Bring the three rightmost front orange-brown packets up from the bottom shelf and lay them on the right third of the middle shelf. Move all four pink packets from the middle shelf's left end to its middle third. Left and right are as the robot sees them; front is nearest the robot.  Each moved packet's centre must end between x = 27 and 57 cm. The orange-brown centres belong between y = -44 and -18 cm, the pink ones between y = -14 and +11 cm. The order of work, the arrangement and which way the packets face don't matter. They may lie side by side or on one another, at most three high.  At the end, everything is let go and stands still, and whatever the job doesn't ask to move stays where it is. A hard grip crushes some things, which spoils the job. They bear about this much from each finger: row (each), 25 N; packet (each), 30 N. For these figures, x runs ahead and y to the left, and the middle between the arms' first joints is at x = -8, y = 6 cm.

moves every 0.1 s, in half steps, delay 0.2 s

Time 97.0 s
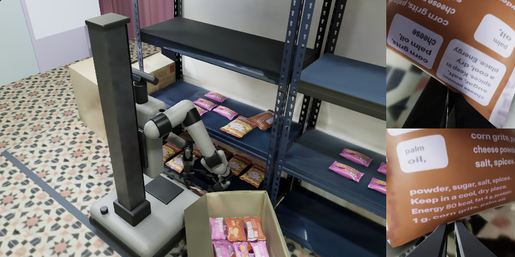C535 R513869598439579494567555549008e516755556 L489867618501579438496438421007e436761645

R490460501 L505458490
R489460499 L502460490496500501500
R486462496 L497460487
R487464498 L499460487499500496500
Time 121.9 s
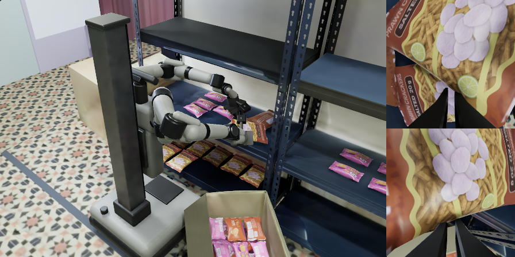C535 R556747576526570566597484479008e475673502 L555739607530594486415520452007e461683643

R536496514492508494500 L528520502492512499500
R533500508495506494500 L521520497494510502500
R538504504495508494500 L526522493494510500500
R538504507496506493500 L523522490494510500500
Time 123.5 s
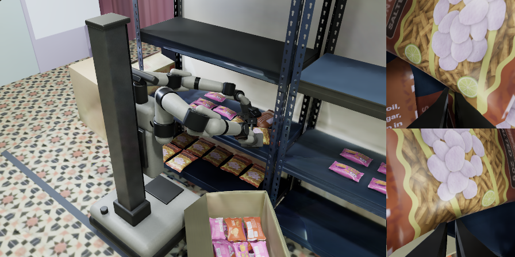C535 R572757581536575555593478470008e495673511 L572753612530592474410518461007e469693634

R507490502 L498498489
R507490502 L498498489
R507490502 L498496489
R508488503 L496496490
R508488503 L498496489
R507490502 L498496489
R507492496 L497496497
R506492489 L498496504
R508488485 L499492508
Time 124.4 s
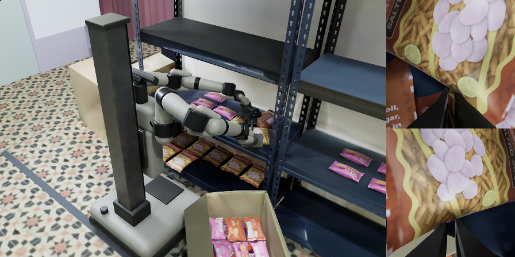C535 R572757581536576555593478470008e495673511 L572754612529592474410518461007e469693634

R508488482 L500492516
R507482481 L501486523
R507476478 L501480526
R502458475 L501458531
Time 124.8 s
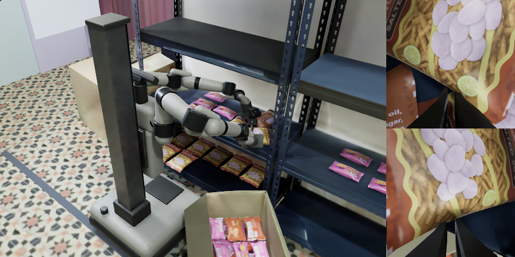C535 R572757580536575556593478470008e494673510 L572753611528592472409517463007e469693634

R496446469 L500442537
R483432459499504496540 L482440553502494499540
R471428451499504496540 L466446559500492500540
R454436450500504494539 L435466581500482500540
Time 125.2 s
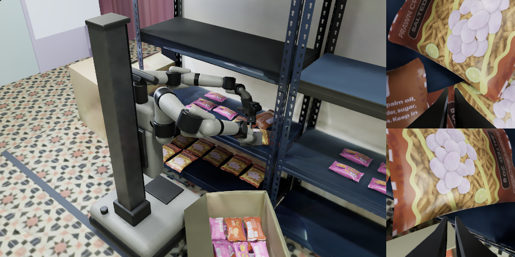C535 R568750577534575557594479472015e487672507 L571744613528591470408517464014e467689636

R447444451500506494520 L413486598500476500538e417494615
R456460459500506497509 L399500609499476498526e401502618
R473470466499506496500 L395502613496474498511
R493480474499504496500 L389500613497472500500
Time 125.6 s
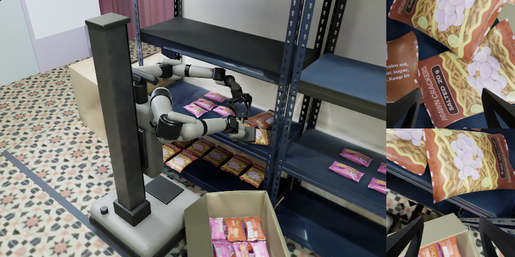C535 R557740571534574557593478472060e470673501 L558737622531590470411516457072e455686652

R502488485 L388502606497472503500
R510492484e493514492 L390504605497474503500
R511492485e493514492 L387502604497474500500
R510496484 L387502604497472500500e368502538
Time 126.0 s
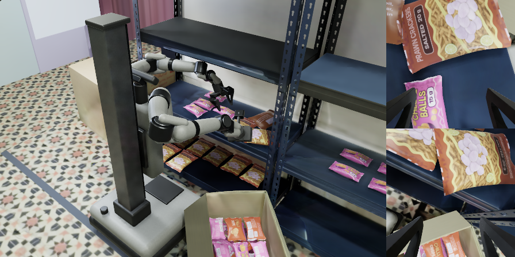C535 R553738570535574558593478471061e463675499 L536736639535589470418514445077e434685668

R510496484 L385500603497472500500e369502524
R508498488 L387500599497474500500
R505498493 L384500599497474500500
R503498495 L387494596497474500500
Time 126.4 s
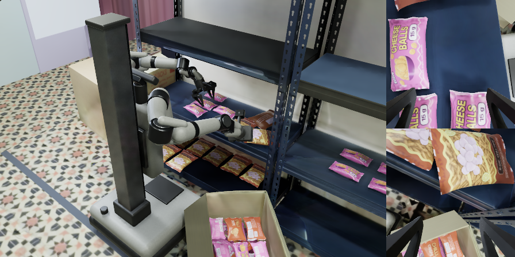C535 R554737569536574557593477471061e463676499 L514738655538588472427511433077e409685675

L386496597497472500500
L392496589497476500500
L397498580496478501500
L421498559497484503500
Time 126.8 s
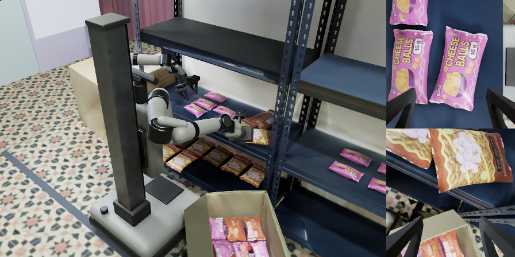C535 R554737568536574557593477471061e462676498 L492737671543587476438509422077e386681671

Re500512494 L441498541498488501500
Re500512494 L469498519500494500500
L484500509
R498500507 L493500504
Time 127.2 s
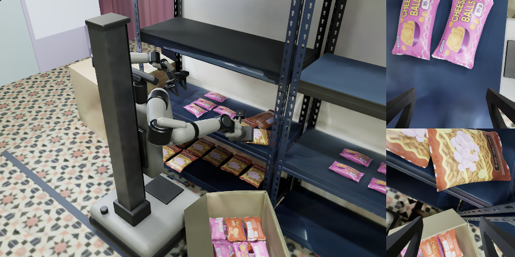C535 R555737567537574556592476470061e462677498 L480737681545586478444508417077e375678665

R498500504 L494498502
L493498504
L493498504
L494498502
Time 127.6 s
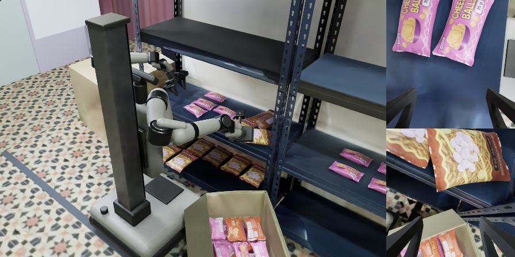C535 R555737567537574557592476470061e462678498 L479737682546586478445508417077e374678664

L497500503
hold
hold
hold
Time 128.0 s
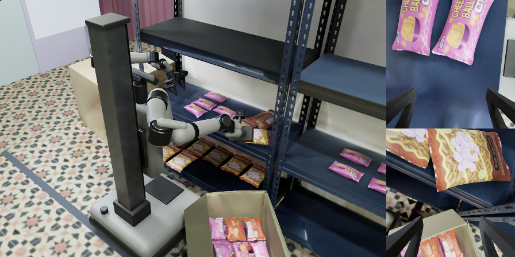C535 R555737567537574556592476470061e462678498 L478737682546586478445508417077e374678664

hold
hold
hold
hold
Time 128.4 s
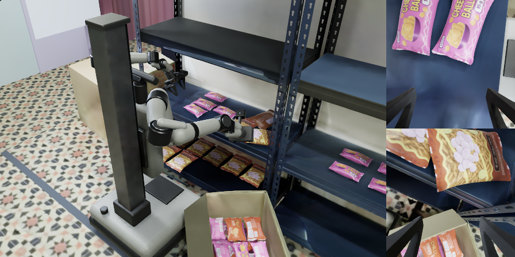C535 R554737568537574557592477470061e462678498 L478737682546586478445508417077e374678664

hold
hold
hold
hold
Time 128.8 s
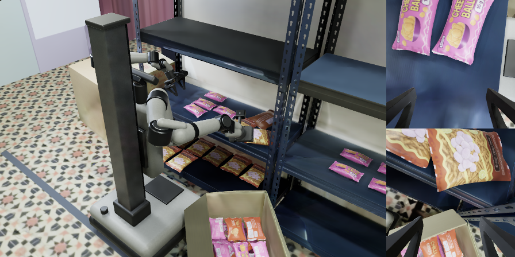C535 R554737568537574557592477470061e462678498 L478737682546586478445508417077e374678664

hold
hold
hold
hold
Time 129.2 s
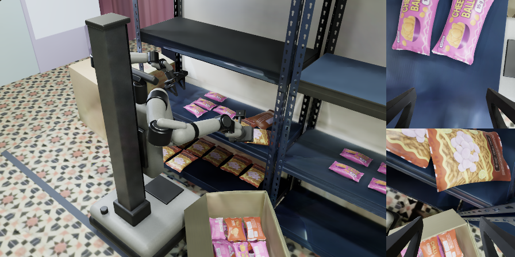C535 R554737567537574556592477470061e462678498 L478737682546586478445508417077e374678664

done
